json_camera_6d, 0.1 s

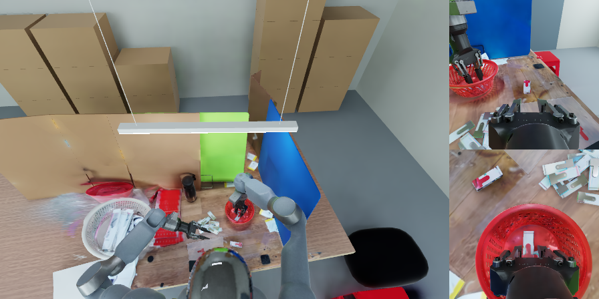R 86 400 1374, -3 77 64, -78 -42 47, 31. L -86 462 1215, 88 40 27, -12 72 -68, 33. Camera 1296, 0 -68 -73
{"right": {"position": [0.086, 0.400, 1.374], "rotation": [-0.626, 0.483, -0.612, -0.779, -0.420, 0.465], "gripper": 0.031}, "left": {"position": [-0.086, 0.462, 1.215], "rotation": [0.468, -0.560, -0.683, -0.122, 0.725, -0.678], "gripper": 0.033}}

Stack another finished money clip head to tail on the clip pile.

{"right": {"position": [0.086, 0.400, 1.374], "rotation": [-0.627, 0.483, -0.611, -0.779, -0.417, 0.469], "gripper": 0.031}, "left": {"position": [-0.086, 0.462, 1.215], "rotation": [0.469, -0.560, -0.683, -0.121, 0.726, -0.677], "gripper": 0.034}}
